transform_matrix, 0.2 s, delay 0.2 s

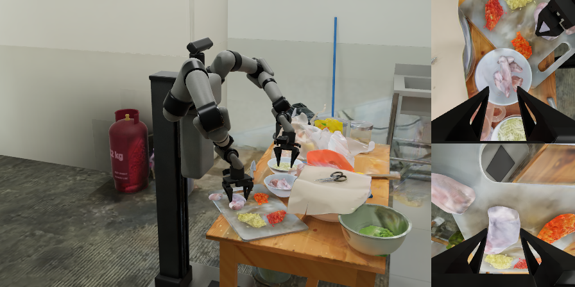R 238 -92 24, 8 -8 -99, 75 67 1, 62. L 381 85 125, 2 -44 -90, -100 5 -4, 51. Base. Camera 738 -1677 865, -33 88 -34, 94 35 0
right matrix: -0.661 0.746 0.084 0.238 0.741 0.666 -0.082 -0.092 -0.117 0.008 -0.993 0.024; gripper: 0.062
left matrix: -0.059 -0.998 0.017 0.381 -0.897 0.045 -0.439 0.085 0.437 -0.041 -0.898 0.125; gripper: 0.051
base: 0.000 0.000 0.000

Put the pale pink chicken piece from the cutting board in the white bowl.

right matrix: -0.659 0.747 0.090 0.240 0.742 0.665 -0.085 -0.092 -0.123 0.010 -0.992 0.027; gripper: 0.063
left matrix: -0.172 -0.985 0.007 0.388 -0.935 0.161 -0.316 0.096 0.310 -0.061 -0.949 0.165; gripper: 0.064
